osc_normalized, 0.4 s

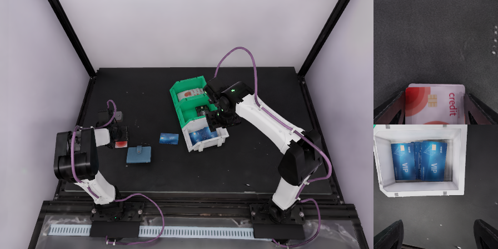R 293 -92 190, 18 5 -98, 29 -96 1, 63. L 351 350 15, 52 2 -85, 8 -100 2, 53. Camera -170 11 970, 51 3 -86, 2 -100 -2

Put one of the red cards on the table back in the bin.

[0.000, 0.000, 0.000, 0.000, 0.000, 0.000, -0.48, 0.027, -0.005, 0.025, -0.015, 0.014, 0.000, -0.17]
